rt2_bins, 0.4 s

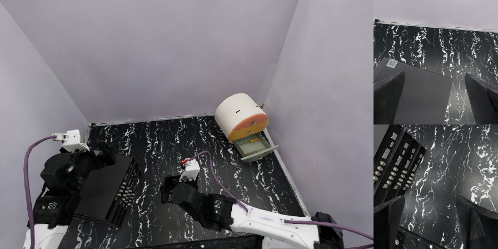R 216 23 217, 79 43 -44, 24 -88 -42, 74. L 329 275 331, 98 -4 -21, -1 -99 14, 89. Camera -48 -33 873, 65 -2 -76, -7 -100 -3

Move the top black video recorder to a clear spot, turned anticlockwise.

0 124 164 132 130 131 132 31 120 157 113 124 149 121 0
